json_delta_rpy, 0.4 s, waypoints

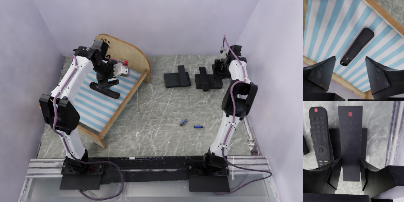R 512 -425 86, 51 0 -86, -2 -100 -1, 41. L 387 199 201, 23 -28 -93, -97 -13 -20, 70. Camera -168 -15 958, 50 -1 -86, 1 -100 2

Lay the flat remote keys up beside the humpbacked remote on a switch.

{"right": {"position": {"x": -0.2, "y": -1.1, "z": -6.0}, "rotation": {"roll": -0.8, "pitch": 0.2, "yaw": 0.6}, "grip": 0.00}, "left": {"position": {"x": 1.1, "y": 27.1, "z": -19.1}, "rotation": {"roll": 13.4, "pitch": 7.6, "yaw": -18.6}}}
